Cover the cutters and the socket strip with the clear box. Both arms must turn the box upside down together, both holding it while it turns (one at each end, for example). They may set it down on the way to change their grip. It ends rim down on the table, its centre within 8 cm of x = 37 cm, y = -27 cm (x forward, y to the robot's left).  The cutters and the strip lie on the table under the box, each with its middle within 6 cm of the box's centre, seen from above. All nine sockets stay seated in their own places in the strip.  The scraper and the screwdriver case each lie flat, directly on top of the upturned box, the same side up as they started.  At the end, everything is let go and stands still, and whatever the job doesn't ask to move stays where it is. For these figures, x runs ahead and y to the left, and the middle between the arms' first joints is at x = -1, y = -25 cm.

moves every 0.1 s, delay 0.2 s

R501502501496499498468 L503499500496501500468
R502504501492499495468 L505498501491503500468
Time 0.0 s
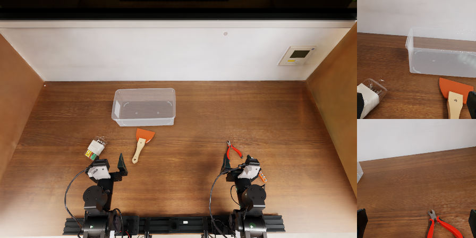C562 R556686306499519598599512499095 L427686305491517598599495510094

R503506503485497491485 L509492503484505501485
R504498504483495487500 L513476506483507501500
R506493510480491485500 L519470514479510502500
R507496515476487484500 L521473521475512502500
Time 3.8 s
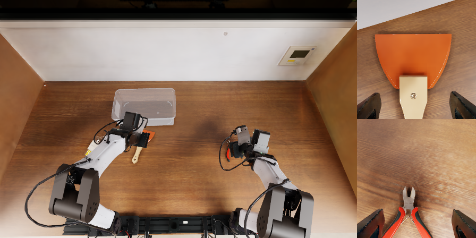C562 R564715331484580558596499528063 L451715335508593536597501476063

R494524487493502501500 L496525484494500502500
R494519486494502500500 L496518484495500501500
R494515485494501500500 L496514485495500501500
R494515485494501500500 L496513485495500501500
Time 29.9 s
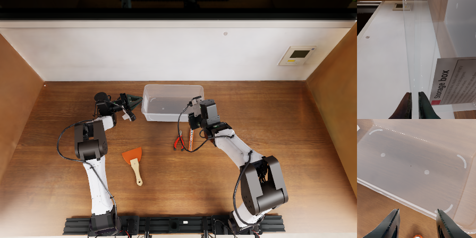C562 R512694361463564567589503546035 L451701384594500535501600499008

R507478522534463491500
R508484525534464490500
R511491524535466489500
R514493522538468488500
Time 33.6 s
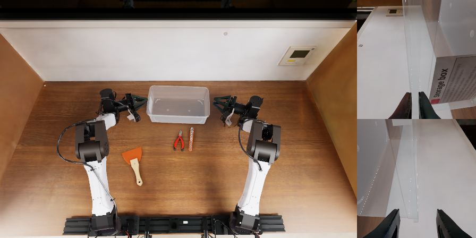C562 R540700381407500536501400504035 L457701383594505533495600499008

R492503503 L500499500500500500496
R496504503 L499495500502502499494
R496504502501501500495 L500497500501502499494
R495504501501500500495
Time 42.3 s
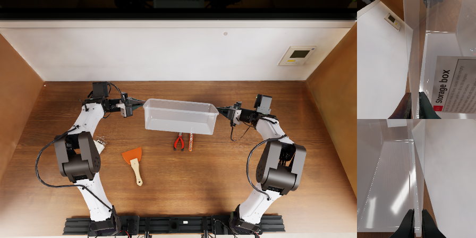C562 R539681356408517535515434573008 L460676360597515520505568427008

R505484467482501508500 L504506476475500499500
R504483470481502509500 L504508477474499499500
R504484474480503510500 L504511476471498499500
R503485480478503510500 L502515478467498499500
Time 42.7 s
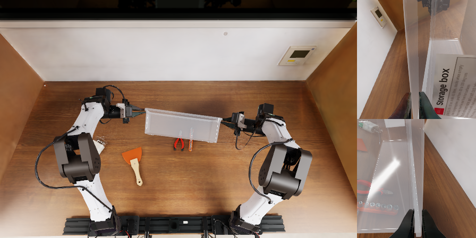C562 R541683343407523530521465591008 L463676351598518513505540409008

R503488484476504511500 L501519480464497498500
R502490493476505512500 L500522486464497498500
R502494499474507514500 L500525489462497497500
R502498502472508515500 L500530491459497496500
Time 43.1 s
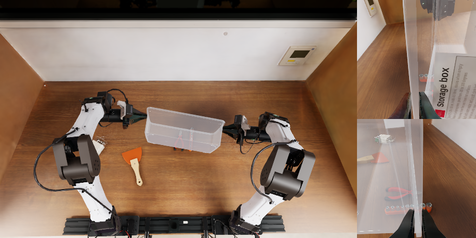C562 R541684333406526524524496597008 L464676344598520509507512401008

R502499503471508516500 L499535495459496495500
R502500505470509517500 L499540497458496494500
R502500507471510518500 L499540497458495493500
R502501509470512518500 L499540498458494492500
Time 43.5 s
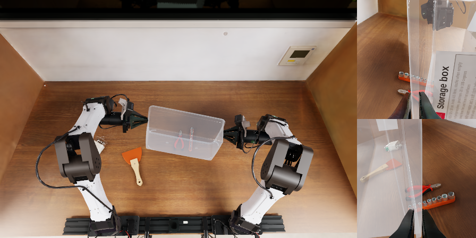C562 R541689330405524519526530592008 L464679341598519505510478403008

R502501511470514518500 L499540498457493492500
R502502512469516518500 L499541498455492492500
R501504512467517518500 L498544497453491492500
R501508511464518518500 L498546497451490493500
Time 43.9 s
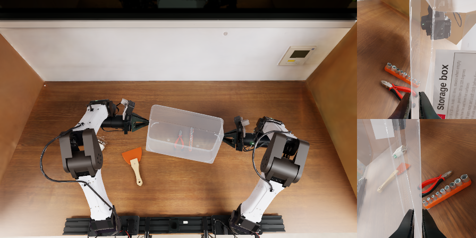C562 R542694329404521517526558577009 L465685341599516505512448416008

R500509511461518518500 L498547496448490494500
R499506509458517518500 L497543494445490495500
R498501507457515518500 L497537494445491496500
R498496505461513517500 L496534493449491497500
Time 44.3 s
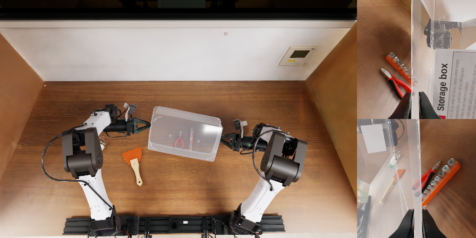C562 R542704332405520525531578554009 L465695343599513509516425436008

R497494504466511515500 L496534494455492499500
R497492503471509513500 L495534492460493501500
R497491502476507511500 L495534492465494502500
R496490502483505509507 L495534493471495503500
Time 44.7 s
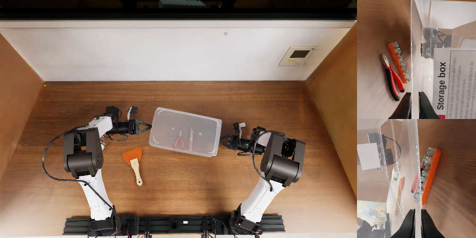C562 R542711333407522529528594518006 L465700344598514511517406469008

R496490502488504507500 L495534493475495503500
R496488501493503506500 L495532492480496502500
R496486500497502506507 L495530491483497502500
R495484500500501506500 L495529491487498502500
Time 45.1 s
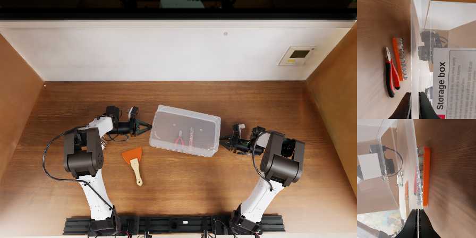C562 R543713333408524530524597497003 L465702344598517511518403487008

R496482501503500505500 L495528491489498502500
R496481501504500505507 L495528492490498502500
R496481502505500505500 L495528491489498502500
R496481502505500505500 L495527492490498502500
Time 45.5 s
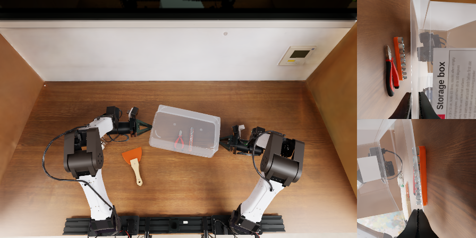C562 R543714333408525530524597491000 L465703344598517511518402491008

R498485502504500504500 L495522494493499502500
R498489501503500504500 L497512497497499502500
R498494500502500503500 L499506500
R499496500 L499503500
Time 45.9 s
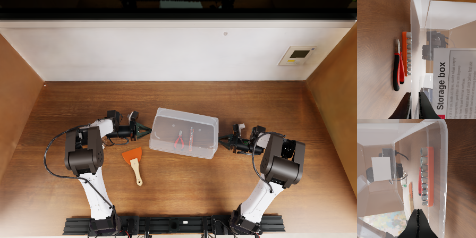C562 R542711333408522531522597494000 L464708342598518511518402501008

R499497500
hold
hold
R500502499 L501498501
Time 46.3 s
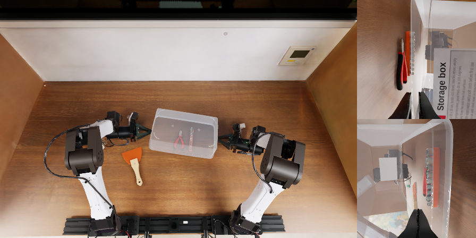C562 R542710334407519532519598495000 L464710342597519511519402501008

R500503499 L501497501
R500503499 L501496500
R500503499 L501496500
R500503500 L501496500
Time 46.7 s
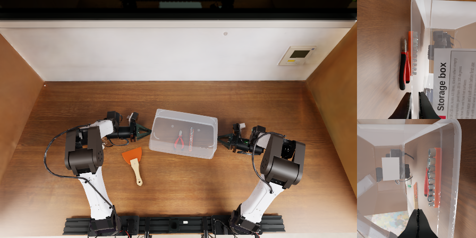C562 R542709334407519532519598496000 L464711342597521511521402501008

R500502500 L501496501
R500502500 L501496501
R509499499 L501496501
R517496498 L502497501500501500500
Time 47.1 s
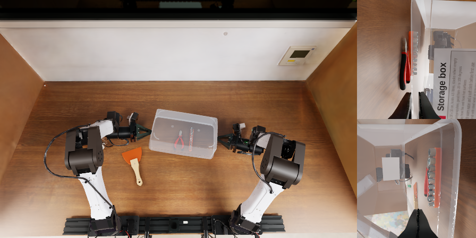C562 R542709334407519532519598496000 L464711342597521511521402501008

R534491501505500498500 L503498501500501501500
R550491506510500496500 L504499503
R558495506515501493500 L502499504502500502500
R559500503518499491500 L499498505
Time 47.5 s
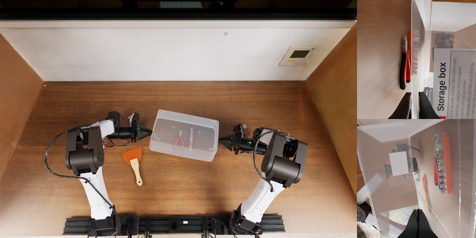C562 R544703330405517528512598483000 L465711341597522510522402501008

R547504499514498491500 L496501504499498503500
R537509497511496491500 L495502503499498504500
R524511496507496493500 L494505503500498506500
R517512496503497495500 L493507503500498508500
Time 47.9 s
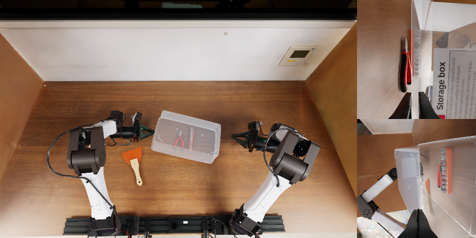C562 R558698332407515532514599492000 L467712342597522509522403499008

R514514496501498496500 L493512503500498512500
R513513497499499497500 L493517503501498515500
R513513497498499498500 L493520502501498517514
R513513497498499498500 L493522502500498518500
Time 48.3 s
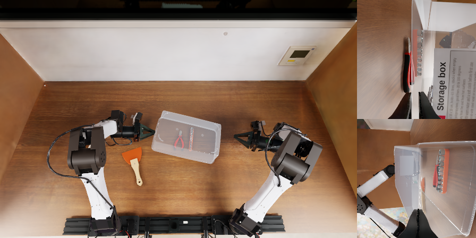C562 R560698331407517531517598498000 L468713342596526509526403498008

R511511498 L492519503500498517496
R506506498 L491514504501499515494
R503502499 L490512504501499514495
L490510505502499513500
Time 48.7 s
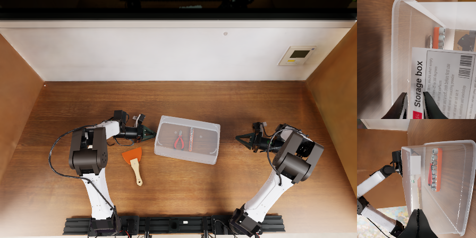C562 R563701331407519531519598497000 L469719341591540507540409498013

L490507506503499511500
L489504506503499509500
L488501507503498507500
L488498507503498505500
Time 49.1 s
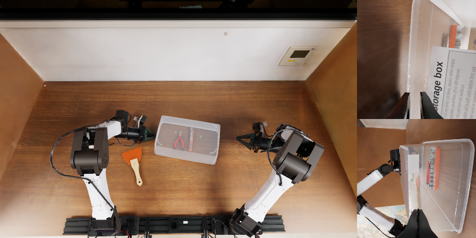C562 R563701330407519530520598498000 L468723340587549506550413498011

L485497508503497504507
L482496509502496503507
L477495510502494503505
L474494510502494503500
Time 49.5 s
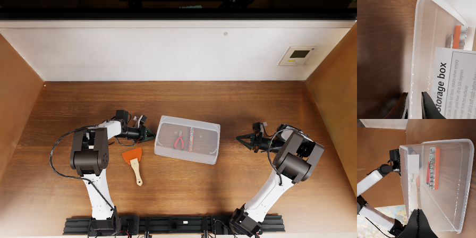C562 R563701330407519530520598497000 L468723341586551507552414498015

L475495510502494503500
L480495509502495503500
L486495508502497502500
L487495507502497502500
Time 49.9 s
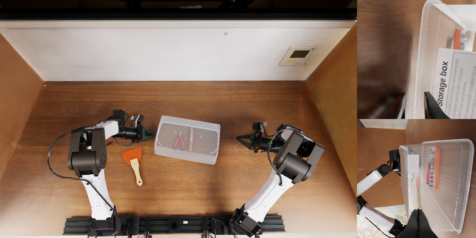C562 R563701330407519530520598497000 L465723342585552509552415500017

L488495507502497502500
L488495508503497502500
L489495507502498502500
L493497505
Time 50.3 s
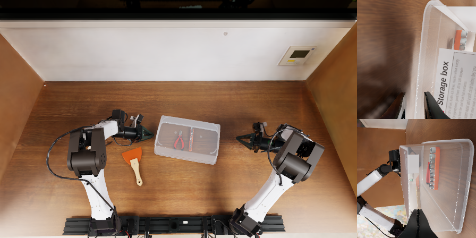C562 R563701330407519530520598497000 L464723342585552510553415500017

L496498505
L499498505
L499498503
hold
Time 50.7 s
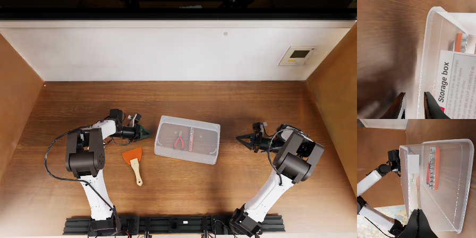C562 R563701330407519530520598497000 L462722343584554512554416500017

hold
hold
L496493500498500503500
L491487499496499507500
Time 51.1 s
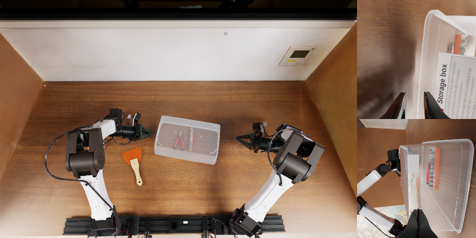C562 R563701331407519530520598497000 L461722344584554512554416499017

L487479495496499514500
L485474491496498519500
L488477475496497527500
L491484460494495532500
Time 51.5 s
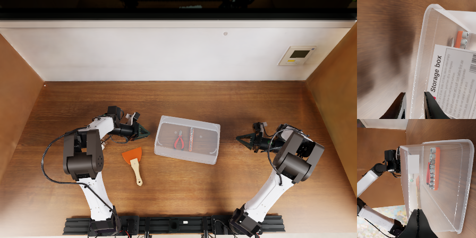C562 R563701331407519530519598497000 L459717341579561508561421505017

L491493441491491537540
L489501431490487539540
L485503431491483541523
L482499435494480543506
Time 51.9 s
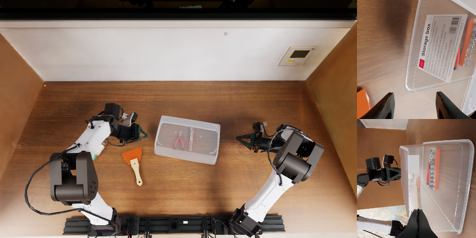C562 R563701331407519530519598497000 L456705330557582512582443506048

L479496444499479540500
L474495452504477537500
L470497464507478531500
L470498472509479526500
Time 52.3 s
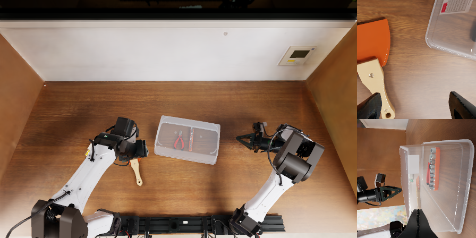C562 R563701331407519530519598497000 L456699309521596517596476516062

L473502482507483520500
L477505486506486516500
L482509491502490511500
L487512492499493508500
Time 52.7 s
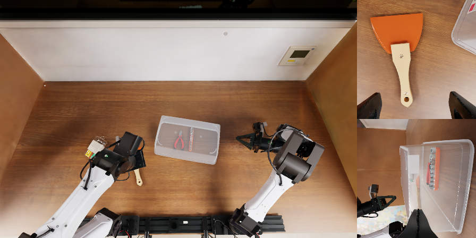C562 R563701331407519530519598497000 L450693301498595530596494528062

L490513494498495506500
L493514493497496506500
L494514493496497505500
L494514493496498505500
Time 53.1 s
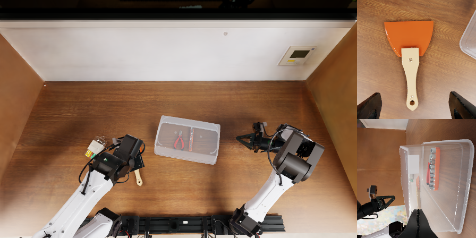C562 R563701331407519530519598497000 L448693301492594533594497533062

L495511495497498504500
L497508497498499503500
L499505499
L499503500
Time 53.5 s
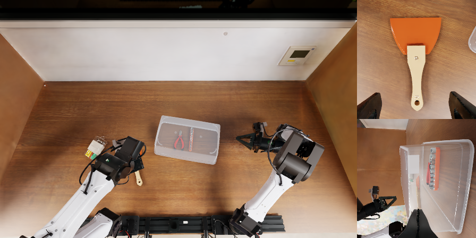C562 R563701331407519530519598497000 L446695299488594531594500535062

L500501500
hold
hold
hold
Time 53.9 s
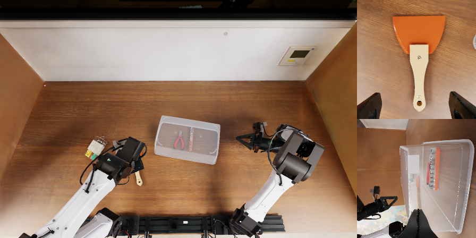C562 R563701331407519530519598497000 L446696299487594530594502535062

L501508503
L500516506
L499529509
L498537510
L497544510
L496548509
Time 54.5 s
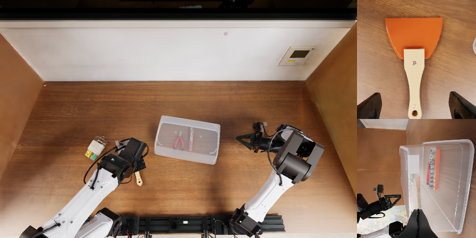C562 R563701331407519530519598497000 L447702302487594532594501535062

L497543504497501500500
L497538499497501500500
L498527499
L499521499
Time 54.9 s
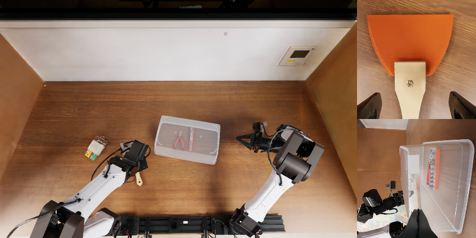C562 R563701331407519530519598497000 L447718305486594531593502536062

L499511500
L500505500
hold
hold
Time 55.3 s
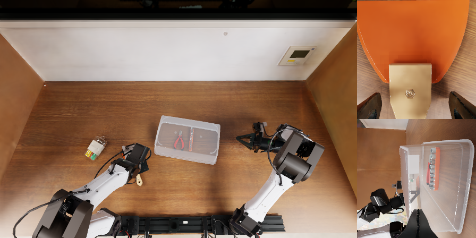C562 R563701331407519530519598497000 L446724304486594530593502536062

hold
L500501501499501499460
L500501500499501499460
L501500500499501499460
L502500500500500499468
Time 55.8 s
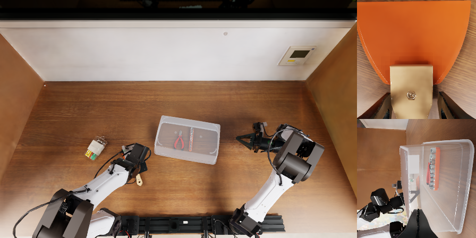C562 R563701331407519530519598497000 L446725304486594530594503535038

L501500501500500499467
L501500501500500499467
L501491501
L501483500
L502466502501501499490
L504450509504502499490
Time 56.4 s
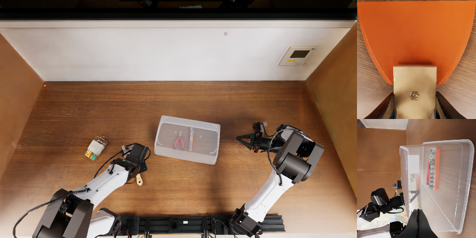C562 R563701331407519530519598497000 L445724303486595529594503535034

L510431518507510497490
L513420521508517497490
L519416521508526497490
L524417520507532497490
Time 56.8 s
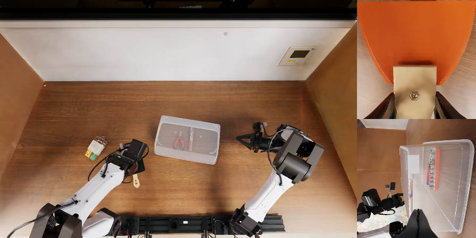C562 R563701331407519530519598497000 L446712301487596524595506530034

L542441524506538497490
L559464528506542497490
L572486527503544499490
L576494527502545499490
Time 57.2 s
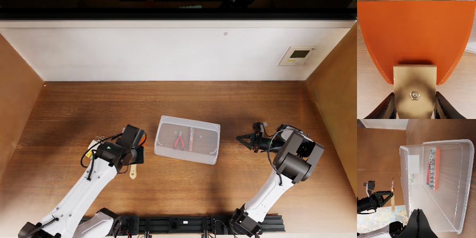C562 R563701331407519530519598497000 L453691308498595531600502501034

L577491529503545498490
L577489529503545498490
L578489528503545497490
L579490527503545497490
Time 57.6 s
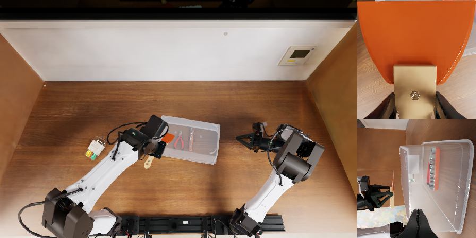C562 R563701331407519530519598497000 L476692317511596526590502457034

L576490524503545497490
L574490522503544497490
L564494518503539496490
L557498515503534496490
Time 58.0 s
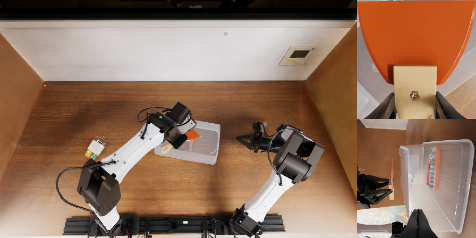C562 R563701331407519530519598497000 L500693326521596517563500422034

L538505506503523497490
L525510502503515496490
L515509499502508496490
L508512496500505498490
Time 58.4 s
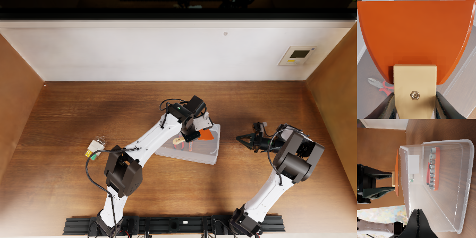C562 R563701331407519530519598497000 L514696331527596510538499407034

L505511493499503500490
L505506494
L505503494
L504503494
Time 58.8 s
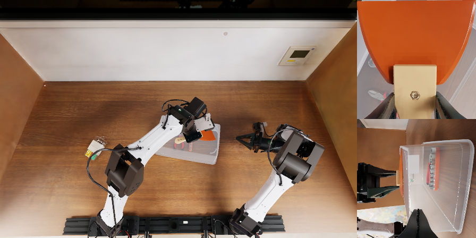C562 R563701331407519530519598497000 L516699332530595511534501406034

L504503494
L504503494
L504503494
L503502494
L503503494
L501502495
